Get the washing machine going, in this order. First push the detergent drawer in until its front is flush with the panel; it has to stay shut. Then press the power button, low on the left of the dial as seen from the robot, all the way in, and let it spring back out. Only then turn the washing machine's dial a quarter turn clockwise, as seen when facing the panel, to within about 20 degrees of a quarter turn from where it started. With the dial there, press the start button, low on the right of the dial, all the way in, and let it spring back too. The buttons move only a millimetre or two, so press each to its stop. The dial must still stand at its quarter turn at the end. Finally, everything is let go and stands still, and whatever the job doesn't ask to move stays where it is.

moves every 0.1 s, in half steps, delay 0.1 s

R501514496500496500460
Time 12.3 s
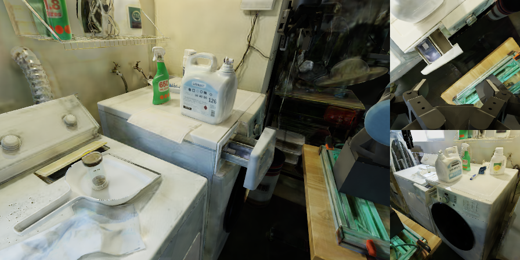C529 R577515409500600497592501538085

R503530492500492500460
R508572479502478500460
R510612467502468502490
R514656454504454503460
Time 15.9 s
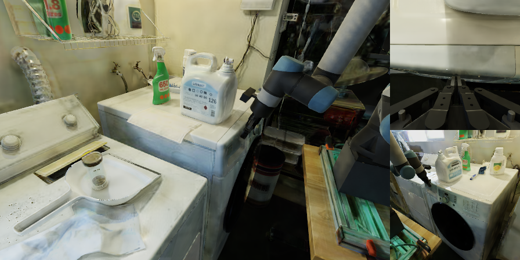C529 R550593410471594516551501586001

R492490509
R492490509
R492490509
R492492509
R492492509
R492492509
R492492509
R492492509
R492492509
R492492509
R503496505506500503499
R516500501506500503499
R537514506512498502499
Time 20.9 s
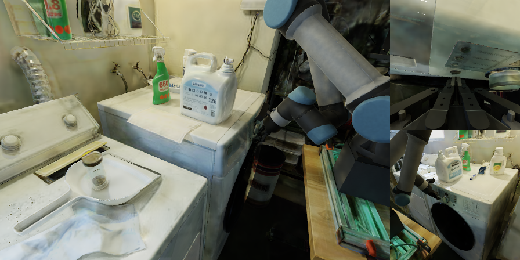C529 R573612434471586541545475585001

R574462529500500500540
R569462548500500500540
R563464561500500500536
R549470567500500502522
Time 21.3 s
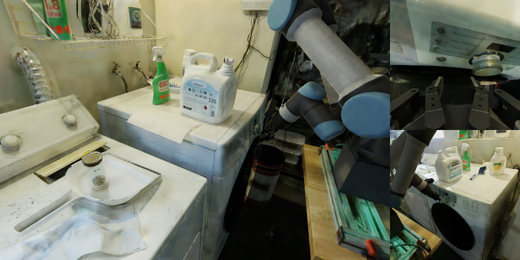C529 R581608438471586541545474585041

R539476568502500502522
R517490558501500506514
R498500546503498509500
R483510538504498511500
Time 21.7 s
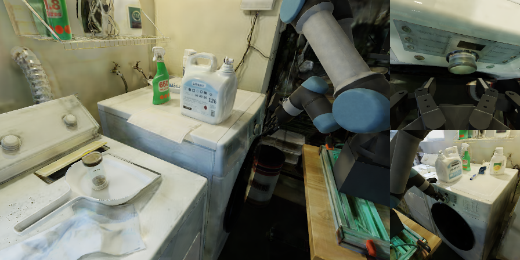C529 R585606446469585542546474585063

R472516532506496511500
R471518526505498509500
R472516522503498507500
R480512513
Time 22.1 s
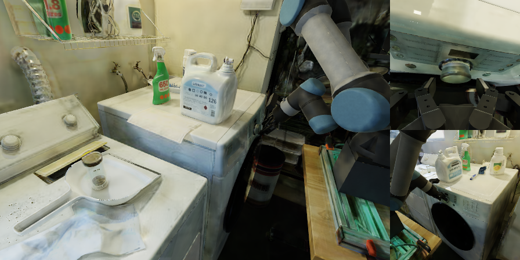C529 R582607450465583544546474585063

R486508508
R491506503498500500486
R494506499498500500486
R496504497498500500486
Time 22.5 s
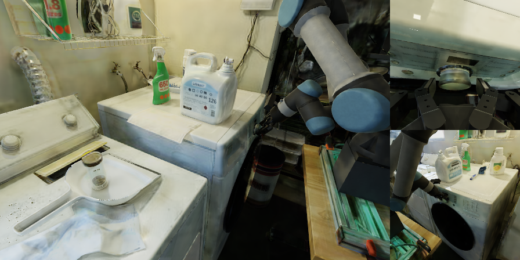C529 R580608451465583544546474585063

hold
R498500498500500500495
hold
hold
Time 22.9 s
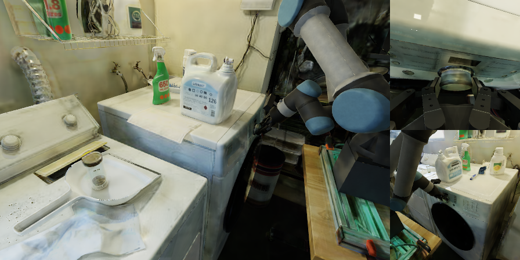C529 R580608451465583544546475585049

R500500500491502505500
R500500500484502509500
R500500498468506519500
R498498498455508527500
R498498498444510533500
R498496498439510538500
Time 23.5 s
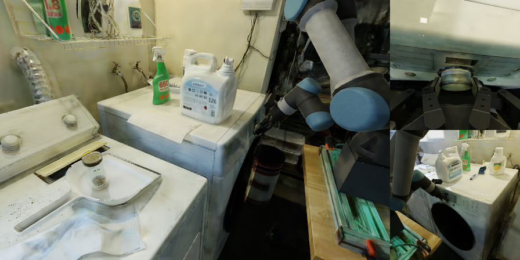C529 R580609451459585533549490587049

R498496498434512540500
R500496498434512541500
R500496498432512541500
R500496498432512541500
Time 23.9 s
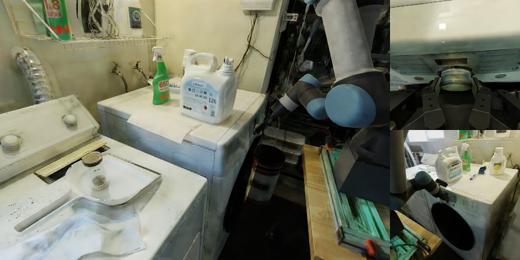C529 R580609451446584512552522583049

R500496498432512541500
R500496498432512539500
R500496498432514539500
R500496498432514539500
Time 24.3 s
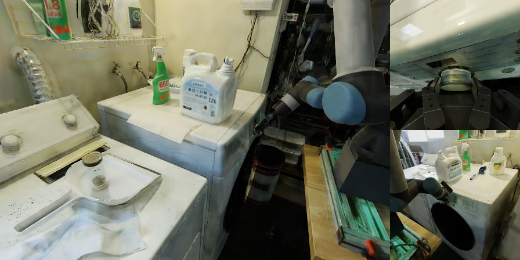C529 R580608450433574492549552570049

R500496498432514539500
R500496498432514539500
R500496498432512541500
R500496500432514541500
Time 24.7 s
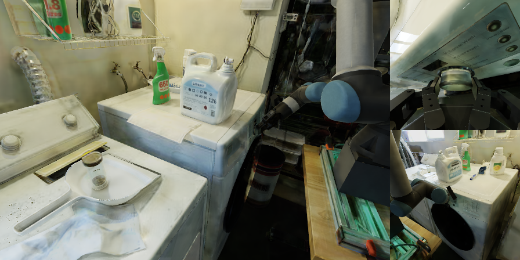C529 R580608450422558477542576549049

R500496500432514541500
R500496500432514541500
R500498498441512535500
R500498498448510530500
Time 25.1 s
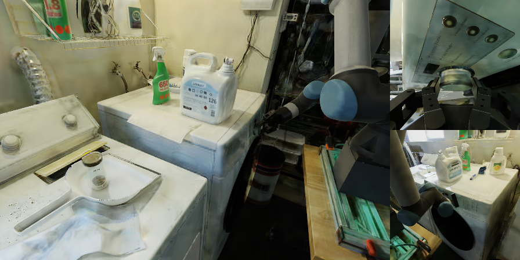C529 R579608450412536468530593523049

R500498498464508522500
R500500498477506514500
R500500498486504508500
R500500498493502505500
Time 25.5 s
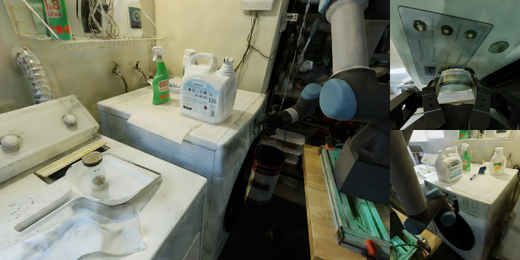C529 R579608450409524466522597509049

hold
hold
hold
hold
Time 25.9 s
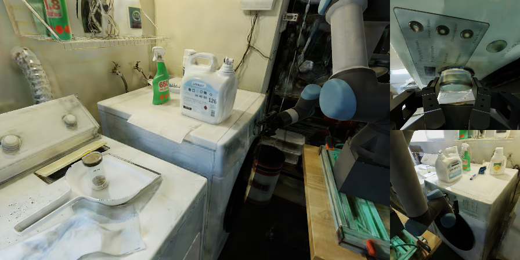C529 R579608450409523466521597508049

hold
hold
hold
R500500498500500498514
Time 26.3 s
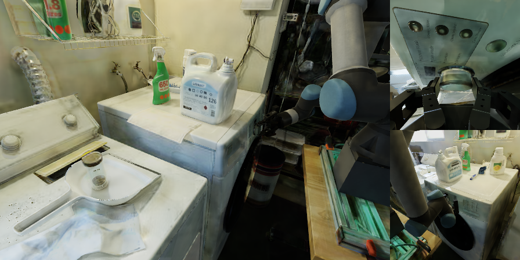C529 R579608450408522467521597507049

R500500498500500498514
R514496500500500498514
R526494504500500498514
R545492512502498498505
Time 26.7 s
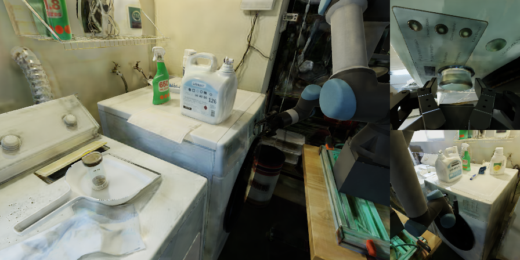C529 R580608450408522467521597507063

R559490520
R563500535502492498460
R561510547503488496460
R554520554505486495460
